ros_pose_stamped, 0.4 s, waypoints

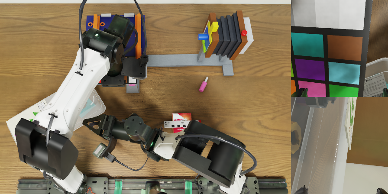R 196 207 117, 22 96 -16, 2 16 99, 46. L 340 122 182, 17 1 -99, -99 -2 -17, 49. Camera 22 31 890, 33 -1 -94, 0 -100 1
right_pose: {position: {x: 0.1960, y: 0.2067, z: 0.1170}, orientation: {x: 0.080, y: 0.756, z: 0.645, w: 0.077}}
right_gripper: {position: 0.0456}
left_pose: {position: {x: 0.3402, y: 0.1215, z: 0.1818}, orientation: {x: -0.712, y: 0.697, z: -0.056, w: 0.062}}
left_gripper: {position: 0.0490}

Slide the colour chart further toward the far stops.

right_pose: {position: {x: 0.1900, y: 0.2227, z: 0.1130}, orientation: {x: 0.076, y: 0.760, z: 0.641, w: 0.072}}
right_gripper: {position: 0.0463}
left_pose: {position: {x: 0.3402, y: 0.1215, z: 0.1818}, orientation: {x: -0.713, y: 0.696, z: -0.061, w: 0.058}}
left_gripper: {position: 0.0491}
